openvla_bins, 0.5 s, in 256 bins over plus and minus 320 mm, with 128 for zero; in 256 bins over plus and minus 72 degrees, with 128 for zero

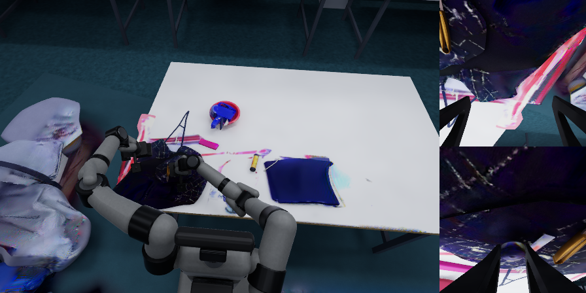R -194 124 1291, -6 21 97, -99 10 -9, 26. L -383 47 1212, -5 38 92, -98 17 -13, 89. Camera 1204, 1 -55 -84

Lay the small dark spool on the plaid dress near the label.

128 128 128 128 128 128 138 128 128 128 128 128 128 254
